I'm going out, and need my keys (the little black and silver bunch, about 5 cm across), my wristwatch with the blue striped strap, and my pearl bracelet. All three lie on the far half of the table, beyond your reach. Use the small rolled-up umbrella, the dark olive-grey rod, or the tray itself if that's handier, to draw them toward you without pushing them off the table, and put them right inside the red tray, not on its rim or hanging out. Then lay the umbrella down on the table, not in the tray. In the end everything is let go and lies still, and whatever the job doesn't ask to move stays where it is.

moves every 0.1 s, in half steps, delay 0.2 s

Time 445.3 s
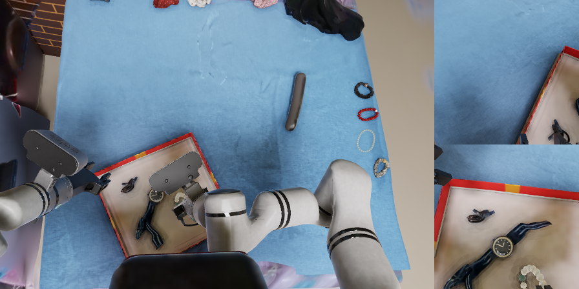C573 R505697270488598517582501557006e564632264 L454686285526588539584500445039e389624225

R532542524 L468472512
R526540519 L486492504
R519534515
R517528511
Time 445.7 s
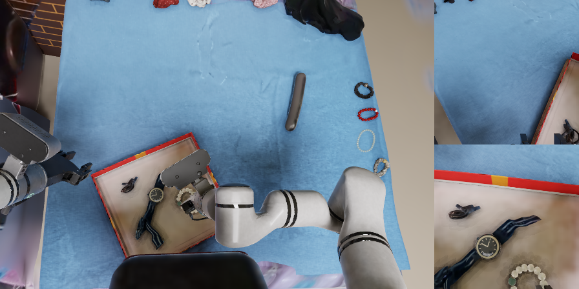C573 R509704273487598517582501557006e571633261 L447679288526588540583500445039e384614225

R510516508501502498526
R507506504501502498526
R503500504500502500520
R502500501500500500505
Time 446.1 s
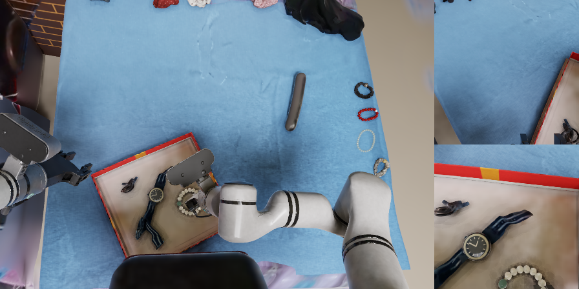C573 R512709275488598517582500557010e574634260 L447679288526588539583500445039e384614225

R504476502
R503450504
R510436510
R525434513
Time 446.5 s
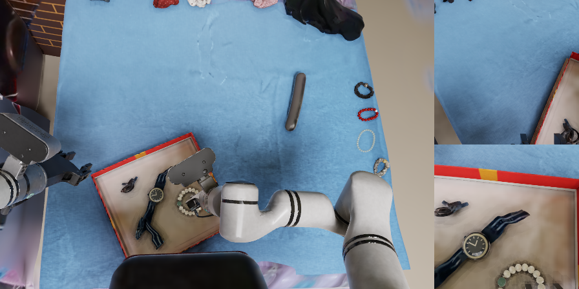C573 R512708274488598516583500556030e574633260 L447679288526588539583500445039e384614225

R526450514
R528458515
R530462516
R533466518
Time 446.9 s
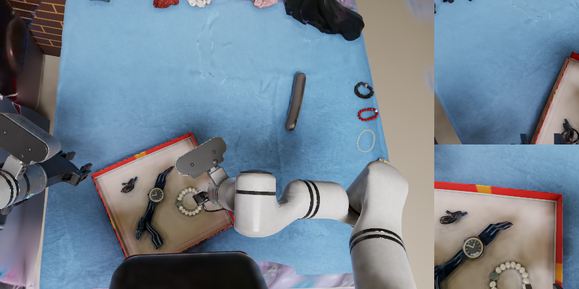C573 R516694277488598517583501556030e576628264 L447679288526588540583500445039e384614225

R526472514
R516484509
R512488507
R512486507
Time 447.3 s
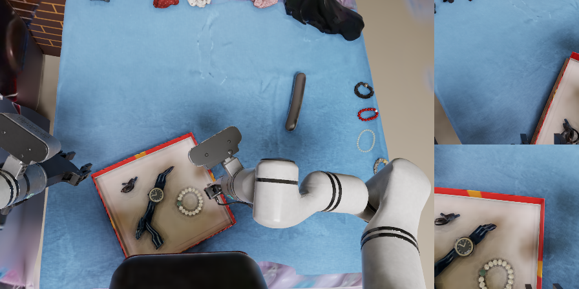C573 R521688280488598517583501556030e581624265 L447679288526588540583500445039e384614225

R512486507
R511486504
R511488506
R511488506
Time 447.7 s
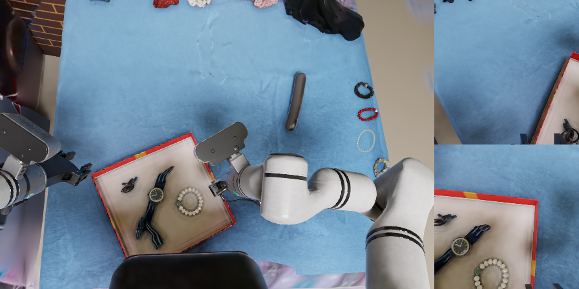C573 R523686281488598517583501556030e583622265 L447679288526588540583500445039e384614225

R511488506
R507492504
R504496502
hold
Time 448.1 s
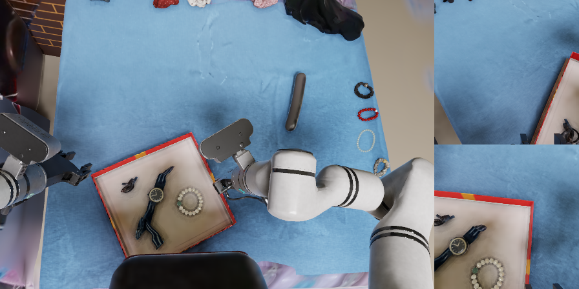C573 R525684282488598517583500556030e584620265 L447679288526588540583500445039e384614225

hold
hold
hold
hold
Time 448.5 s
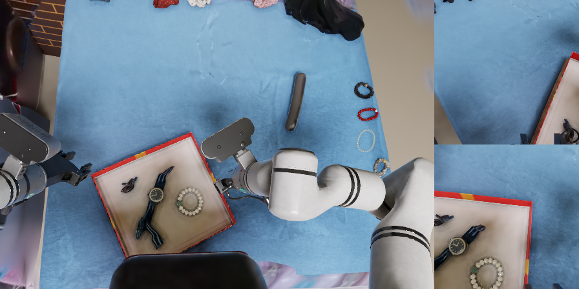C573 R525684282488598517583500556030e584620265 L447679288526588540583500445039e384614225

hold
hold
hold
hold
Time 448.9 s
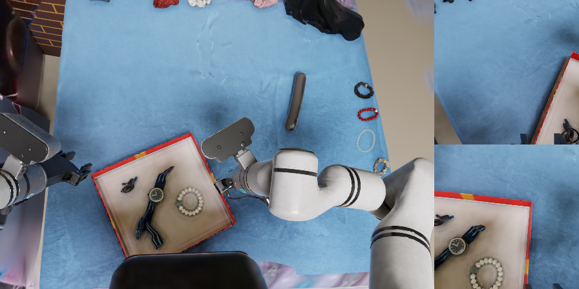C573 R525684282488598517583500556030e584620265 L447679288526588540583500445039e384614225

hold
hold
hold
hold
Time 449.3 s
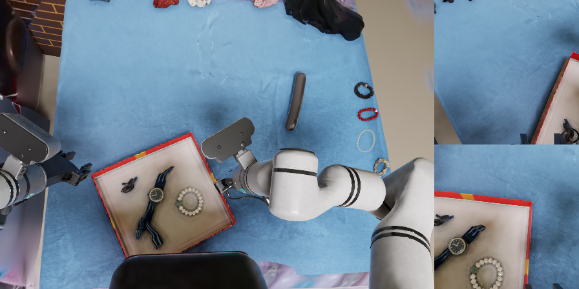C573 R525684282488598517583500556030e584620265 L447679288526588540583500445039e384614225

done
